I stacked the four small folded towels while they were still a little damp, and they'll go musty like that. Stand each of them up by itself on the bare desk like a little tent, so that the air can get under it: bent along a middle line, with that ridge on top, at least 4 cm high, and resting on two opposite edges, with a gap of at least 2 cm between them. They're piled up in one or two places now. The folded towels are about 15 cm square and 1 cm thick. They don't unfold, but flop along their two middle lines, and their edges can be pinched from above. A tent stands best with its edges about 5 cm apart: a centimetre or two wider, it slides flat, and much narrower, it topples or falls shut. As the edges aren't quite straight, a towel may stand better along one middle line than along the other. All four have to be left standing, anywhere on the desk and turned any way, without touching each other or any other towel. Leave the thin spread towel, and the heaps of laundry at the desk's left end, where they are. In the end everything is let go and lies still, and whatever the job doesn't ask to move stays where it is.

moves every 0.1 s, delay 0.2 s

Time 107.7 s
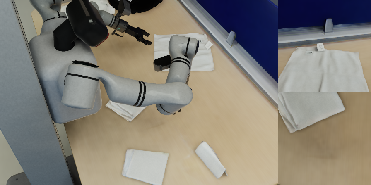C547 R537738445500600500587500549019e524665395 L514737556582556511514498401065e415701507

R484501519
R481500524500499500500
R476500529
R484500520500498500500e491503521
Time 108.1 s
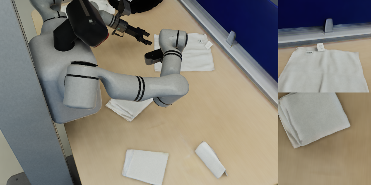C547 R529739455500600500586500550019e522665404 L514737556582556511514498401065e415701507

R487501517
R488501514
R487500515500498500500
R491500512
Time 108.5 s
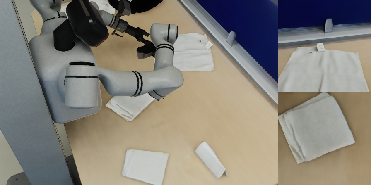C547 R522739463499600500585501552019e519666411 L514737556582556511514498401065e415701507

R493500510
R495500508
R495500507
R496500506
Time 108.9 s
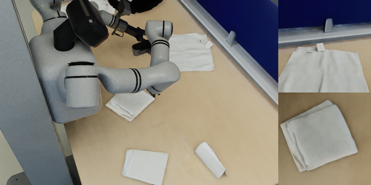C547 R519739467499600499585501553019e517666416 L514737556582556511514498401065e415701507

R496500506e501492505
R496500507e501491505
R499498506
R501498502
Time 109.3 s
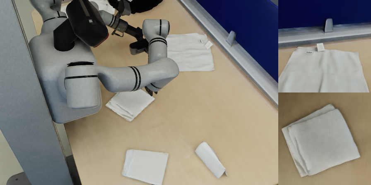C547 R516740469499600499584501554019e516665418 L514737556582556511514498401065e415701507

hold
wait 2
R489508500500495499500
R477517499500491499500
R471519500500490501500
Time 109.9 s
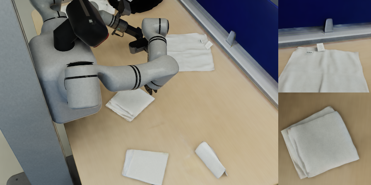C547 R516740470500600500584500554019e516664419 L514737556582556511514498401065e415701507

R471519500500490501500
R470520500500490500500
R471519500500491500500e495504503
R471518501501490500500e497501504
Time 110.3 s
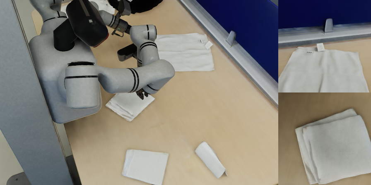C547 R505747470500600499576500565019e513669419 L514737556582556511514498401065e415701507

R473517501501490500500
R474516501500491500500
R483511501500495501500
R486509501501495501500
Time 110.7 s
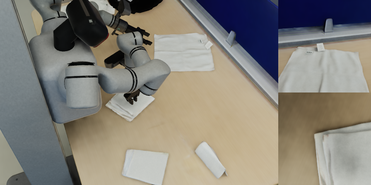C547 R494755469501600499566500575019e511671420 L514737556582556511514498401065e415701507

R487509500500495500500e501494505
R485508500500495500500e501491508
R491505502501497500500
R494505501501498500500
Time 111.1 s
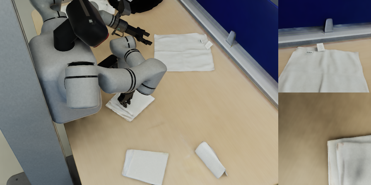C547 R487759469500600499560501580019e509672422 L514737556582556511514498401065e415701507

R493505501500498500500
R493504500500497500500e500492507
R494504501e501489507
R496502502501498499500
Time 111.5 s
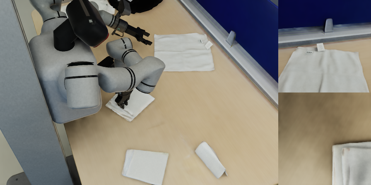C547 R484761469500600499558500582019e508671423 L514737556582556511514498401065e415701507

R497503501
R497502501
R498500501e500496503
Re501495503
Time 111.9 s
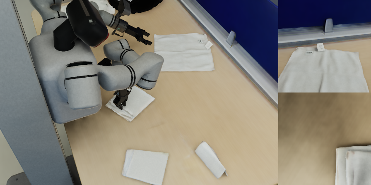C547 R483762469501600500556500583019e508669425 L514737556582556511514498401065e415701507

hold
hold
hold
hold
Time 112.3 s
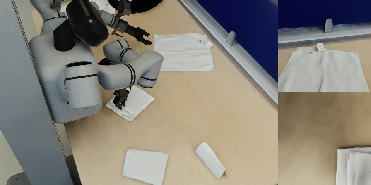C547 R482763469501600500556499583019e508668426 L514737556582556511514498401065e415701507

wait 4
R499503501500499501500
R499506501
R499508500
R498508500e499496504
R499507500e499494505
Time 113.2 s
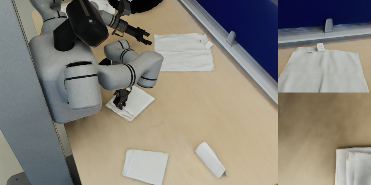C547 R483764469500600500555500584019e508668426 L514737556582556511514498401065e415701507

R501504501
R502504501
R500505500
R499506500
